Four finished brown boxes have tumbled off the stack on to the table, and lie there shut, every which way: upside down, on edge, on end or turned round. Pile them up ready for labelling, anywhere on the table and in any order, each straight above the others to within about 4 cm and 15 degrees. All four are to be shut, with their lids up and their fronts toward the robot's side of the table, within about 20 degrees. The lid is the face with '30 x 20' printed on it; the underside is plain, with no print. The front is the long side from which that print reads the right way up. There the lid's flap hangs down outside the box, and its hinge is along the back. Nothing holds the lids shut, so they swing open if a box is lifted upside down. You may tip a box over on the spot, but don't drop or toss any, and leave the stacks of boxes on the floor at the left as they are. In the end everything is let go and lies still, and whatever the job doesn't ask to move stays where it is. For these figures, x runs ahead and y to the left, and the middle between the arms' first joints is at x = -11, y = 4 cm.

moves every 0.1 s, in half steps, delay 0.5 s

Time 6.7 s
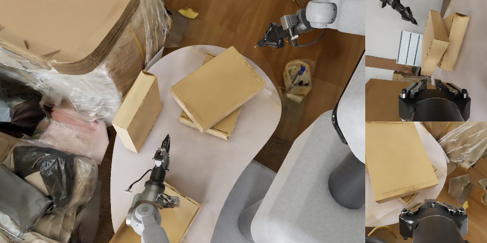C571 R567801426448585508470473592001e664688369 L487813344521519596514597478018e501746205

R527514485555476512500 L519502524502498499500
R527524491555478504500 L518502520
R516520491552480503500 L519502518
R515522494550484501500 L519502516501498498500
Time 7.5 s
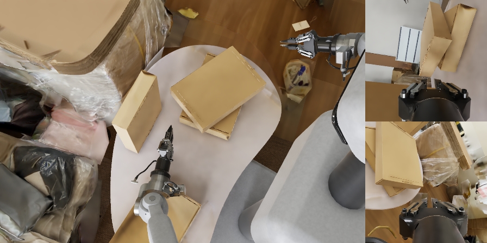C571 R585786420421550535473420554011e679699326 L490815353518519597514597478018e501748211

R486600479523512531500 L527500524
R471614483518512530500e404624530 L530500519
R457604487512508522500e405604540 L528502513
R455598487505504511500 L525502510
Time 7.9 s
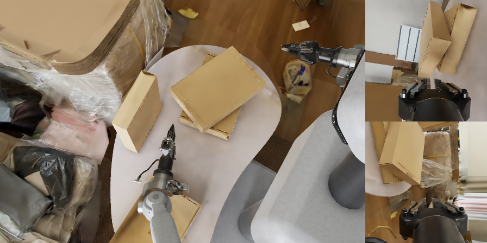C571 R587790418416533543473406519016e675709321 L492817355516519597515597478018e502748212

R465566493502504506500 L521502509
R472548495 L517500508
R487522497 L515498508
R493508498 L512498507
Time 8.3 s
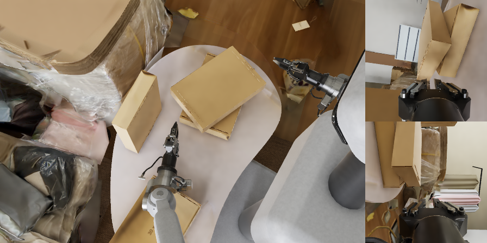C571 R582807414414504552496400502017e660732322 L495818358516520597514597478018e502749214

R499504496 L512496507
R499504496 L512496507
R499502496 L512496507
R497502497 L508496506
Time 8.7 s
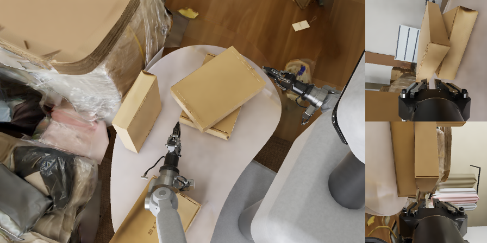C571 R575819413415500553500400501017e648742326 L496818358516520597514596478018e503749214

L503498505
hold
hold
hold
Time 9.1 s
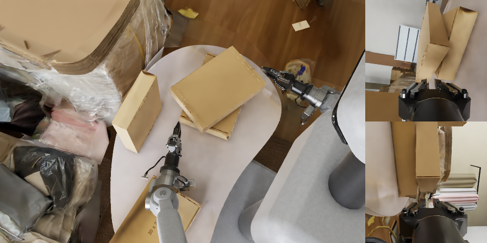C571 R575819413416500553500400501017e648743326 L497818358516520597515596478018e503750214

hold
R483500507 L507504519
R464500514 L517506539
R451498511 L526506551
